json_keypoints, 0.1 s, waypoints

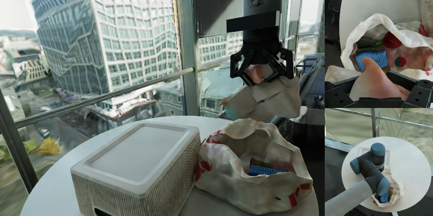R 428 -15 339, -1 0 -100, 96 26 -1, 21. Camera 170 422 471, 81 -49 -33, -55 -82 -12
{"arm": {"points": [429.8, -15.7, 459.3, 408.2, -20.8, 339.6, 448.2, -9.8, 339.1]}}

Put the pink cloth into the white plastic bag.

{"arm": {"points": [425.8, -16.0, 444.3, 415.5, -18.8, 324.3, 434.1, -11.7, 324.2]}}
